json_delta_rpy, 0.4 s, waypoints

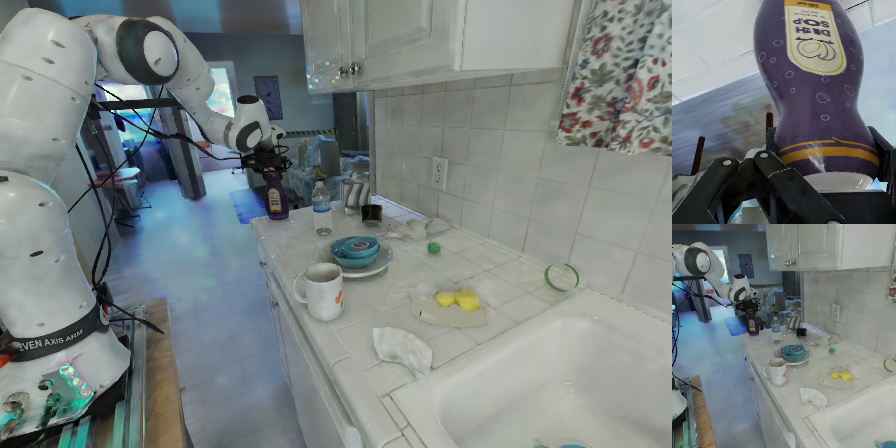R 591 528 176, 28 46 -84, -85 53 1, 63. Camera 217 -603 439, 46 80 -39, 85 -52 -7

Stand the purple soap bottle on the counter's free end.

{"arm": {"position": {"x": 2.3, "y": 0.7, "z": -1.3}, "rotation": {"roll": 0.5, "pitch": -0.9, "yaw": -0.3}, "grip": 0.26}}
